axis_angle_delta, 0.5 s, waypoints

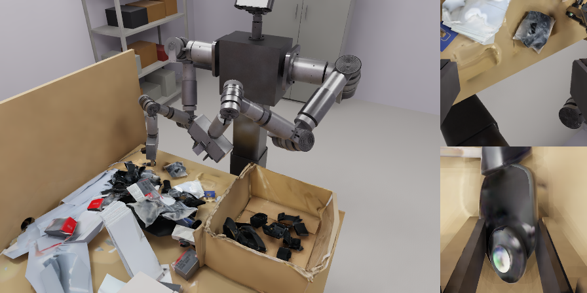R 347 -369 14, 6 -9 -99, -84 -54 0, 21. L 494 5 294, -26 -52 -82, -10 -83 55, 49. Camera 1281 507 957, -73 -39 -56, -47 88 0

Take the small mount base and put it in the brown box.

right position: 1.0 4.6 6.5; rotation: 0.56 -0.63 0.54 14.5; gripper: 1.5
left gripper: 4.9
